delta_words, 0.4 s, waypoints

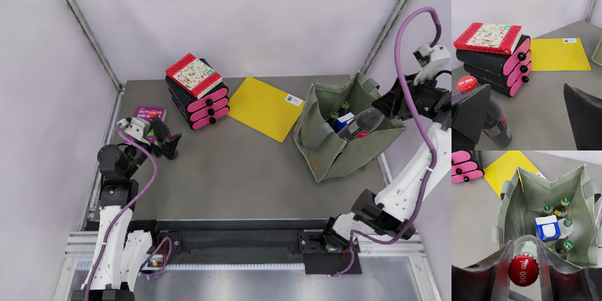R 374 527 436, -34 45 83, 94 9 34, 29. L -205 652 451, 53 -6 85, 85 4 -52, 85. Camera 959, -3 87 49, 100 4 0

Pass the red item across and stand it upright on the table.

R left 16 up 82 away 8 tipaway 14 ccw 1 tipleft 3 close 29 L right 35 up 9 near 2 tipnear 4 cw 7 open 1
